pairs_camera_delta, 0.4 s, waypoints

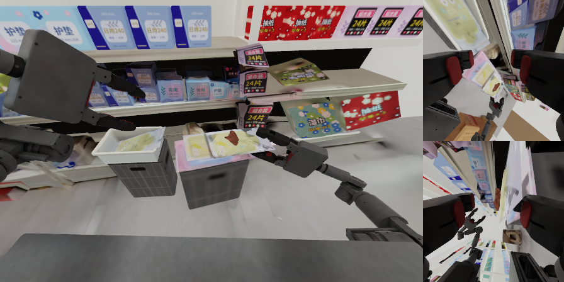R 222 2 723, -89 -38 24, -10 69 71, 106. L -300 -118 558, 29 9 95, 33 -94 -1, 106. Base. Camera 1046, 0 -73 -68

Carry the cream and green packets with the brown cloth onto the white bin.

R: position x=-1 y=+3 z=+1 rotation rx=-0.3 ry=-0.1 rz=-0.2 grip=-82 | L: position x=+0 y=+0 z=+0 rotation rx=-0.1 ry=+0.0 rz=+0.0 | base forward=+0 left=+0 turn_left=+0.0
